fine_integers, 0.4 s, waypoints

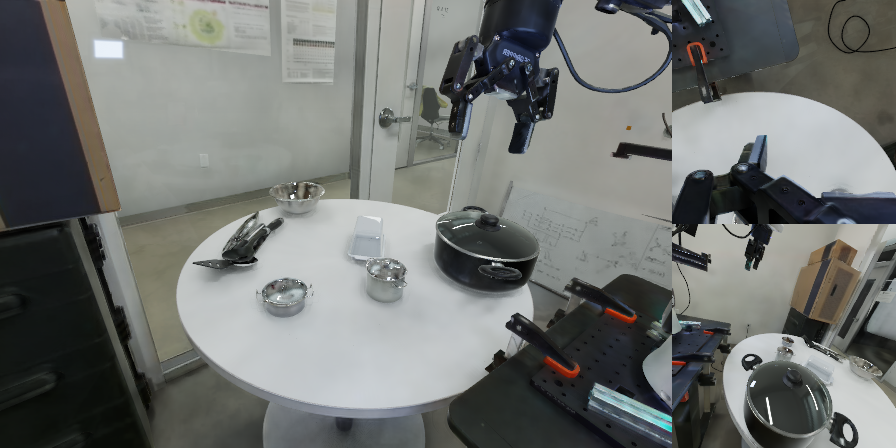R 263 180 410, -15 27 -95, 27 94 23, 86. Camera 38 551 499, 74 -51 -44, -56 -83 2
26346,17955,41048,-3770,-29040,-3773,8580

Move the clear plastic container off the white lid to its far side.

40498,11977,33040,-6467,-30371,-2077,8580
